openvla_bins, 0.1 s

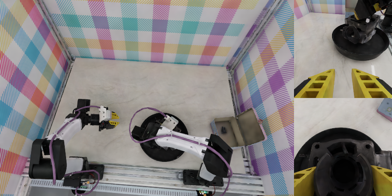R 102 164 893, 42 -9 90, 78 54 -31, 74. L -157 117 923, 92 8 37, 12 87 -48, 24. Camera 1000, 1 -48 -88

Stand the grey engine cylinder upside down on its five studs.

128 128 128 128 128 128 150 128 128 128 128 128 128 66
